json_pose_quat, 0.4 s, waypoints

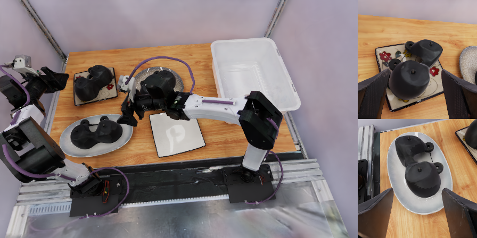R 220 166 210, 10 96 -25, 99 -13 -10, 70. L 410 429 217, 96 -24 -15, -20 -94 26, 69. Camera -166 -18 847, 47 -3 -88, -8 -100 -1
{"right": {"position": [0.220, 0.166, 0.210], "rotation": [0.431, -0.616, -0.498, -0.432], "gripper": 0.070}, "left": {"position": [0.410, 0.429, 0.217], "rotation": [0.167, 0.757, 0.009, 0.632], "gripper": 0.069}}

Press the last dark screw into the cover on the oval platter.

{"right": {"position": [0.221, 0.168, 0.212], "rotation": [0.432, -0.615, -0.495, -0.437]}, "left": {"rotation": [0.166, 0.757, 0.008, 0.632]}}
